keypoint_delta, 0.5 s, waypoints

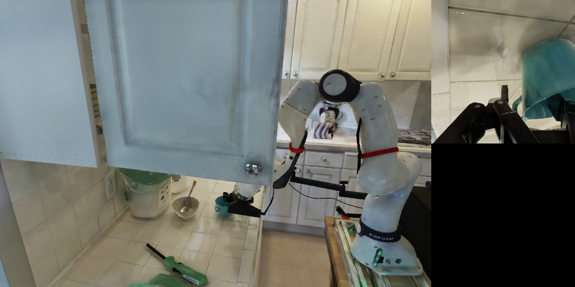R 84 682 1102, -19 75 63, -98 -21 -5, 44. Camera 730, 0 33 94, 100 0 0

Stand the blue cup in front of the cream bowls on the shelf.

R500498500462491498539508502
